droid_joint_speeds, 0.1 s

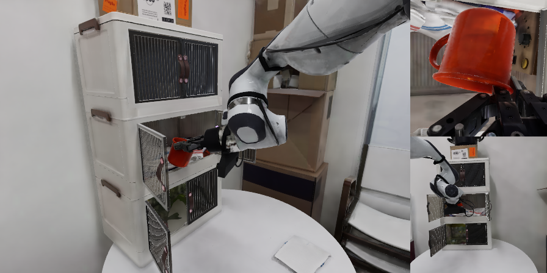R joints 43 12 -38 -120 126 140 -136, 711 148 434, 79 56 -24, -58 81 -3, 10. Camera 57 406 650, 85 -46 -26, -48 -87 -1

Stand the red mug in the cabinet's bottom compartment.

[0.03, -0.07, 0.01, -0.06, -0.04, 0.11, -0.02, 1.00]
